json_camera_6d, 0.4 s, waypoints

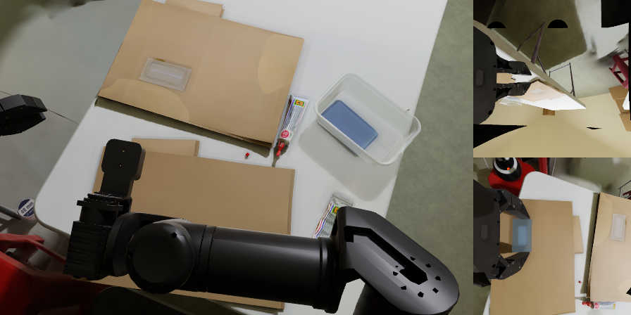R -158 129 750, -1 15 99, 99 15 -2, 93. L -363 -85 769, 69 -29 67, 44 -57 -69, 19. Camera 767, 0 -34 -94
{"right": {"position": [-0.158, 0.129, 0.750], "rotation": [0.154, -0.977, 0.149, 0.988, 0.153, -0.018], "gripper": 0.093}, "left": {"position": [-0.363, -0.085, 0.769], "rotation": [-0.582, -0.768, 0.268, 0.437, -0.572, -0.694], "gripper": 0.019}}

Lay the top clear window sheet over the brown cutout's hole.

{"right": {"position": [-0.162, 0.135, 0.755], "rotation": [0.132, -0.979, 0.154, 0.991, 0.133, -0.005], "gripper": 0.087}, "left": {"position": [-0.363, -0.085, 0.769], "rotation": [-0.582, -0.768, 0.268, 0.436, -0.573, -0.694], "gripper": 0.020}}
